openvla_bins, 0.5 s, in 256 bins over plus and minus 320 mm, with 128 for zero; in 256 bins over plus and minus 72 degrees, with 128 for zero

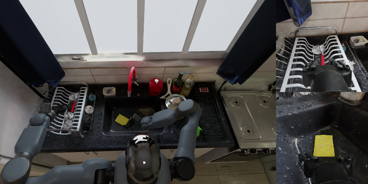R -110 261 1387, -60 9 80, 50 -73 46, 95. L -557 103 1191, 6 -24 97, 100 8 -4, 32. Camera 1232, 0 -54 -84

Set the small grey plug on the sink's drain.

142 100 109 126 143 148 124 128 128 128 128 128 128 79
